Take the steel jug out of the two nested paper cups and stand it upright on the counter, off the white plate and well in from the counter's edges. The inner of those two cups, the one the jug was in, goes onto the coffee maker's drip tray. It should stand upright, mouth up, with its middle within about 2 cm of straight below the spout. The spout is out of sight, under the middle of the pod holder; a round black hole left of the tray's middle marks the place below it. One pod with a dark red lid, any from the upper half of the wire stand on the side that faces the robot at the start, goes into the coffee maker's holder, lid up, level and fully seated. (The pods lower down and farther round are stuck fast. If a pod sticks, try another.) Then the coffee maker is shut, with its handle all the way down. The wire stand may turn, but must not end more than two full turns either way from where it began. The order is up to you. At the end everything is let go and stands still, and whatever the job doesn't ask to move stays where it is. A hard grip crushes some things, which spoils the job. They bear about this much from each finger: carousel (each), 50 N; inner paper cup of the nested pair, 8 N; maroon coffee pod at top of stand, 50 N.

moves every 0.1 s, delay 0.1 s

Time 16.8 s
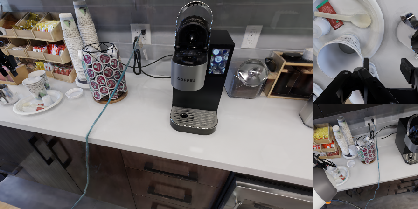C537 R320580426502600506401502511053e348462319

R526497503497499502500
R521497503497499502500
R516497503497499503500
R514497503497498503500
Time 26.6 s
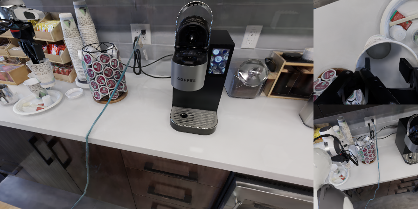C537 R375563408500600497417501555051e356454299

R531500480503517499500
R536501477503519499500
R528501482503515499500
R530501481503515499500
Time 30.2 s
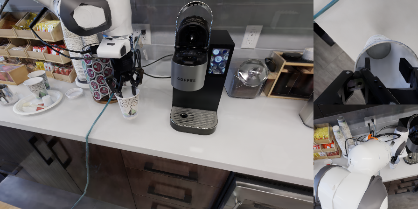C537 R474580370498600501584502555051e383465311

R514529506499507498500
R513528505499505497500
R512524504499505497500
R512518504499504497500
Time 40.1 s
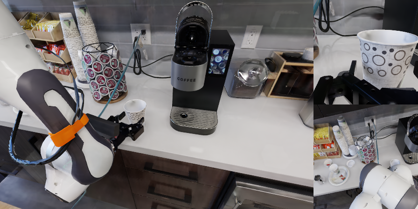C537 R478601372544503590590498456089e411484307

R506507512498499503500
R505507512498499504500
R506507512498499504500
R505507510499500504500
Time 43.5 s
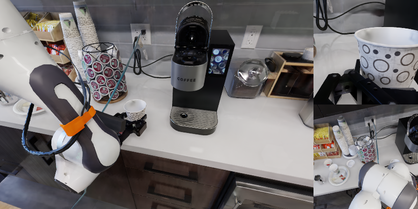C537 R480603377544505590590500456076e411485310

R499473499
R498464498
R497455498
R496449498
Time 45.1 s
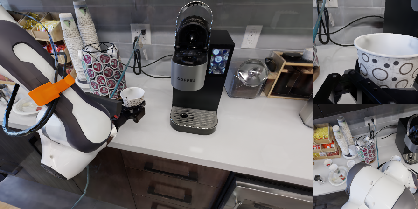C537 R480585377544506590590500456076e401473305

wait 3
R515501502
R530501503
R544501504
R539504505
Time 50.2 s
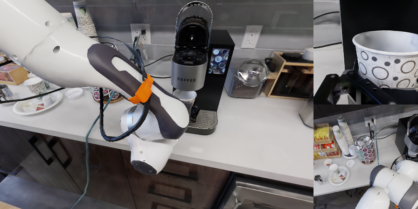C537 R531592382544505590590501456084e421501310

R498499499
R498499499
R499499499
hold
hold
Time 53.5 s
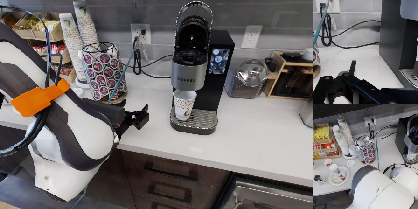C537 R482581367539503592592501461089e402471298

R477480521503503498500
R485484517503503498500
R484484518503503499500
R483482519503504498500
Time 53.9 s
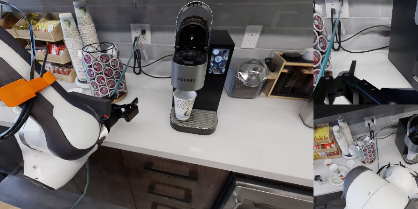C537 R472577373538500593593501462089e397468299

R479480522503504498500
R486484516503504499500
R484483518503503499500
R484481518503503499500
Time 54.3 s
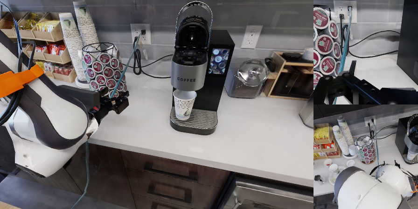C537 R463573379537498593593501463089e393465299

R480480522504503498500
R487483517503503499500
R485483519503503499500
R484481520503503499500
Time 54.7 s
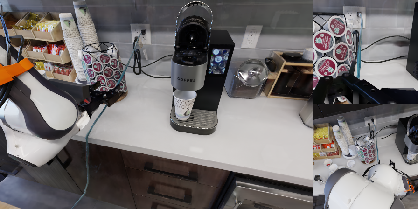C537 R455570385536495593593501464089e388463300

R480479523504503498500
R487483518503503499500
R485482519503503499500
R484481520504504499500
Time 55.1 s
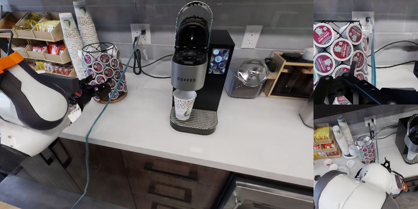C537 R446566391534492594594500466089e383461301

R480479524504503499500
R486483520503503499500
R485482521504503499500
R484481522504503499500
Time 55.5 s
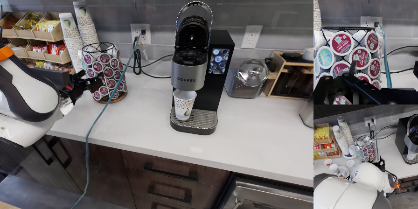C537 R437562397533490594594500467089e379459301

R482480524504503499500
R486482520504503500500
R489483518504503500500
R493484515503503500500
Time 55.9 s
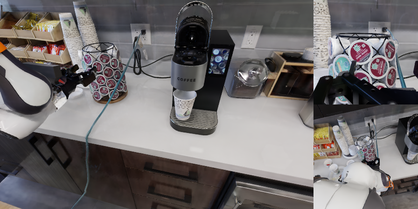C537 R429559403532487594595499468089e375458302

R495485514503503500500
R496487513503504500500
R498488512503504500500
R500489511503504501500
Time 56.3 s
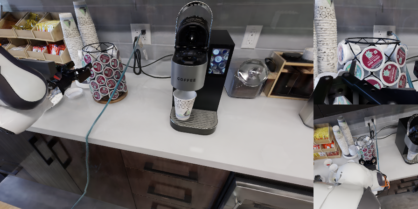C537 R424556406531485594595499468089e373457302

R502490510503503501500
R503490509503503501500
R503490509503503501500
R503489509502504501500
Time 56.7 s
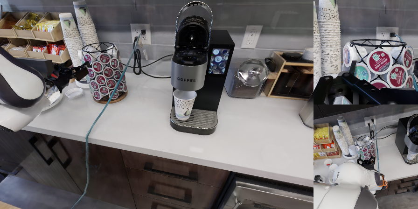C537 R422555408531484594595499469089e371457302

R504490508502504501500
R506491506502504501500
R508493505502504501500
R510494504502504501500
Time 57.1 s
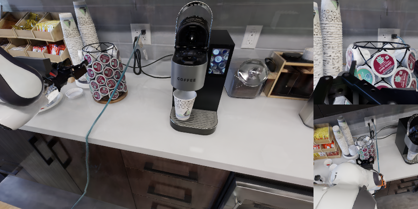C537 R420554409531484594595499469089e371457302

R510494504502504501500
R510494504502504501500
R508494505502503501500
R506495505
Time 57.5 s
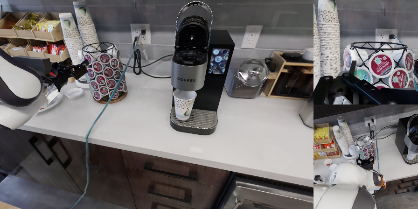C537 R421554409533483593594499467089e370457302

R506497504
R506499502
R506501500
R506503499
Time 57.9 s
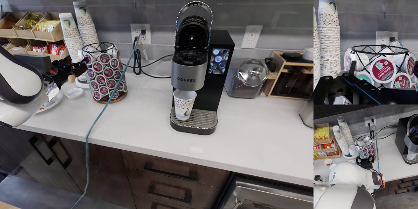C537 R421552410533482593594499467089e370457302

R505503498
R505503498
R505503499
R504503499
R504503499
R504503499
R504502499
R504501499
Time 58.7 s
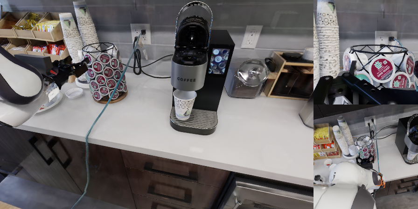C537 R422553410533482593594500466089e370457302

R503500499
R502500500
hold
hold
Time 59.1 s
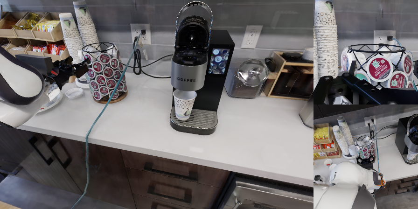C537 R423553410534482592594500466089e371457302

hold
hold
hold
hold
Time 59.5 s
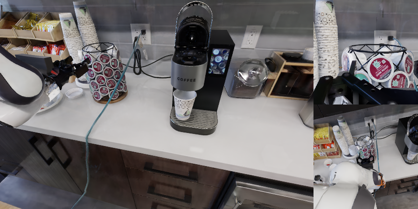C537 R422553410534482592594500466089e371457303

hold
R503501506
R505503511
R506504515
R506504512
R506504511
R505504509
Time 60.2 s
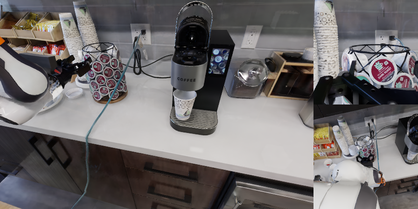C537 R423553414533482593594502466089e373458304

R505504509
R505504510
R505504510499501498500
R504504509498501498500
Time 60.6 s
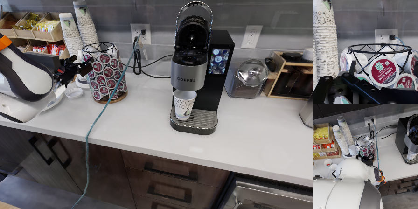C537 R424554416534482592594503466089e375459305

R503504506498501497500
R502502504499501497500
R501502501499501497500
hold
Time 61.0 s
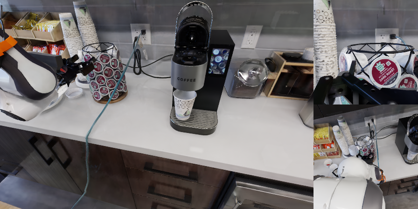C537 R425554418534483593594503466089e377460306

hold
hold
hold
hold
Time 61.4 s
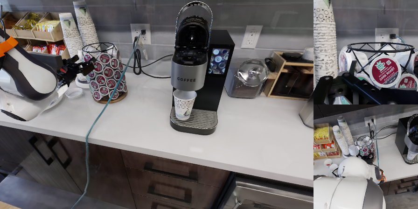C537 R425555418534483593594501466089e377460306

hold
hold
hold
hold
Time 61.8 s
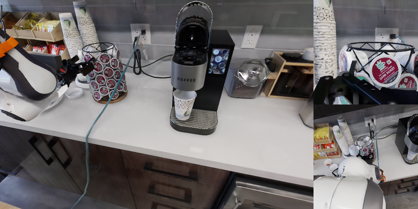C537 R425555418534483593594500466089e377460306

R501499500501501500460
R501499500501501500460
R501499499500501500460
R502500499500501501469
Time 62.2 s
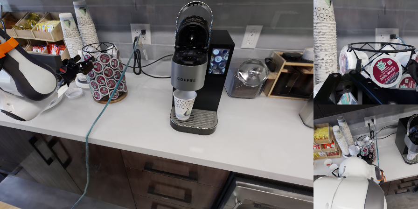C537 R425555418534483593594500466070e378460305

R501500499500500501479
R501500500500500500489
R500500500500500500494
R499500500500500500494e496500503
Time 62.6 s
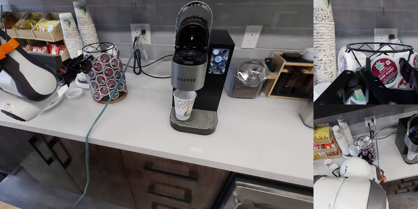C537 R425555418535483592594500465049e379460305

R499500501500500500494
hold
hold
hold
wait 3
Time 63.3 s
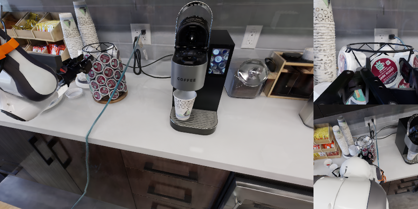C537 R425555418534483592594500465049e379460305

hold
hold
hold
hold
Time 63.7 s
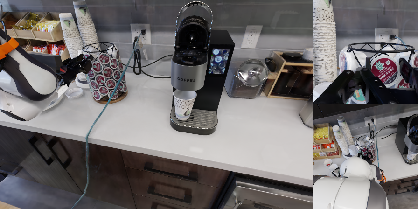C537 R425555419534483592594500465049e378460305

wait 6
R497498490
R494496482
R489493470
R484489458
R485486447499499501490
R487483441
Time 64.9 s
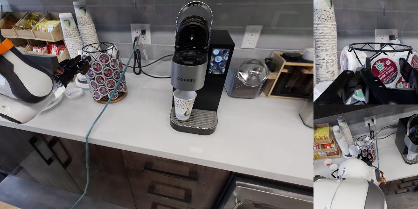C537 R423554415534482592594499465049e376459303

R502480444496496502490
R514479451493493502490
R519479460490489502490
R502485477491485500490
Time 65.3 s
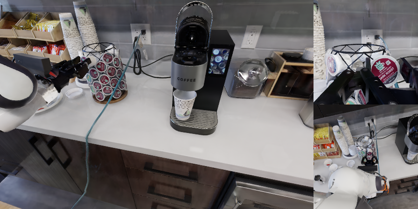C537 R431551400540485590591502459049e367455296

R499489482489482500490
R500493485487480500490
R506495483485480501490
R503497487487482500490
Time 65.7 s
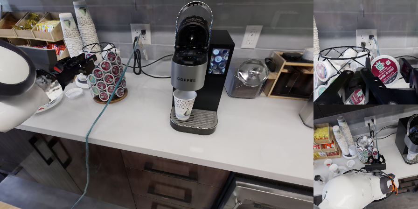C537 R440545392536490593593501464049e362453291

R505498485486483501490
R505500484485482501490
R510500481483481501490
R505502484485483501490
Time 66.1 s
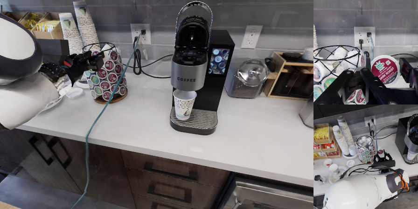C537 R450542387530497595595501470049e361453289

R508503483483484501490
R509505483481484502490
R514505481479484502490
R509507484482486502490
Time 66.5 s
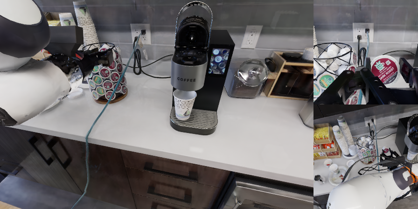C537 R458538382524505597597500476049e362453287

R513509483481487502490
R515513482478487503490
R522514479476487504490
R516514483479489503490
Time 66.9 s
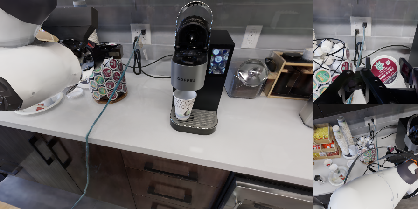C537 R467534378519515597598500481049e363453286

R521514482477490503490
R523517481475491504490
R527516479473492505490
R533514477471494505490
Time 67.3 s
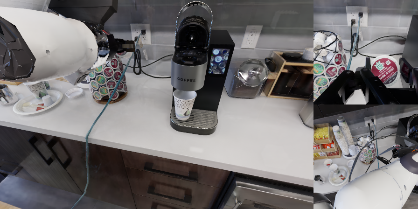C537 R476532375516528595599501483049e367453286

R537513476469495505490
R533514478471495504490
R536514478471496503490
R539515476469497504490
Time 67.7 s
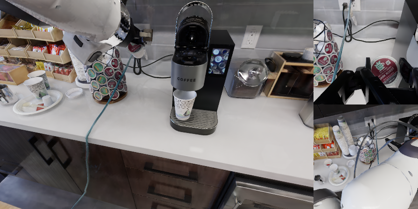C537 R487530371514546588598503483049e372454287

R535516476472497503490
R539514475471498503490
R543513473470499503490
R538514474471499502490
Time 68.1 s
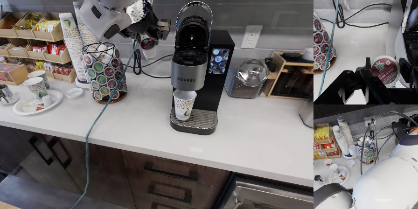C537 R497529369512561578598505481049e378456288

R541512474471499502490
R539512474471499503490
R538511472472499503490
R530512474476499502490e529516511
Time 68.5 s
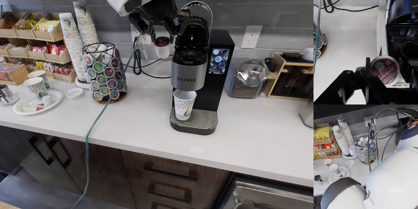C537 R507527367511574566597504478049e386460290

R527513473478499501490e527516511
R524514472478499501490
R523513471478499501490
R521512471479499500490
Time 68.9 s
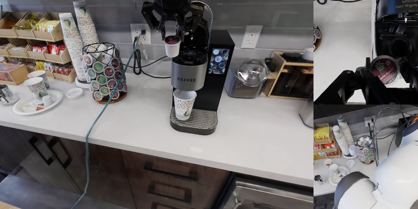C537 R514527366510580559597505477049e393464293

R520512470480499500490
R518513470480499500490
R517513469480499500490
R517512469481500500490
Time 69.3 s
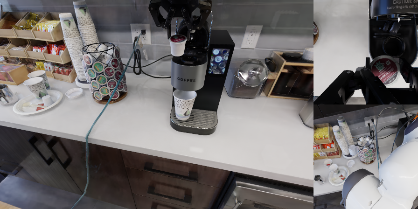C537 R518526366508584554597505477049e397467294

R517512468481500499490
R515513468482500499490
R512513468483500499490
R509514469484500498490
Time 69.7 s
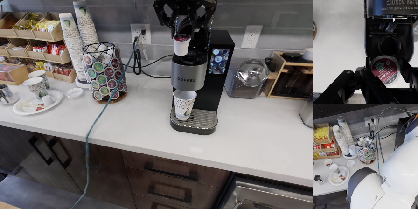C537 R520526366508586550597505477049e400469296

R508514468485500498490
R507513468485500498490
R507513468485500498490
R506512470486499498490
